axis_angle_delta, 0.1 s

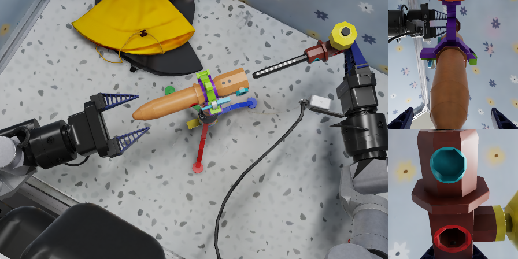R 669 -202 326, 76 65 0, -3 3 100, 26. L 332 106 301, 74 -67 5, 67 74 0, 69. Camera 191 -101 1317, 16 9 -98, 48 -87 0

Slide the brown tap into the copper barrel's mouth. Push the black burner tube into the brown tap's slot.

right position: -1.1 0.6 0.0; rotation: 0.40 -0.38 -0.83 0.5; gripper: 0.0
left position: 1.8 -2.1 0.4; rotation: -0.04 -0.85 -0.53 1.2; gripper: 7.0
